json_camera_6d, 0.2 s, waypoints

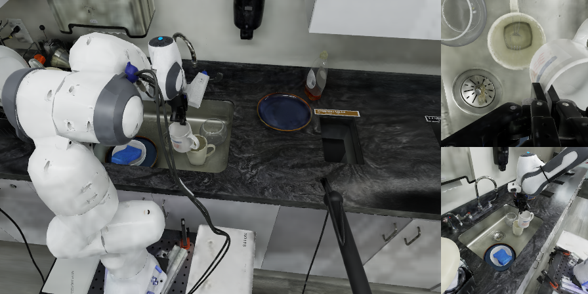R -137 -93 1141, 8 59 80, -23 80 -56, 6. Camera 944, 0 -63 -78
{"arm": {"position": [-0.137, -0.093, 1.141], "rotation": [0.968, 0.142, -0.205, -0.235, 0.796, -0.558], "gripper": 0.006}}

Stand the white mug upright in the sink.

{"arm": {"position": [-0.186, -0.037, 1.182], "rotation": [0.994, 0.083, -0.073, -0.110, 0.763, -0.638], "gripper": 0.000}}
